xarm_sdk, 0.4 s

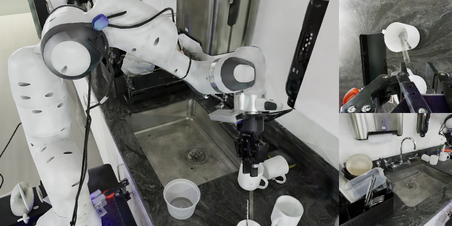R 481 -215 205, -23 -52 -83, 8 84 -54, 30. Camera 34 -601 809, 36 72 -59, 90 -44 1
arm.set_servo_cartesian([480.5, -214.7, 205.0, -146.6, -8.6, 168.9])
arm.set_gripper_position(302)

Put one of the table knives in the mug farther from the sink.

arm.set_servo_cartesian([463.5, -147.3, 250.5, -145.6, -7.0, 168.9])
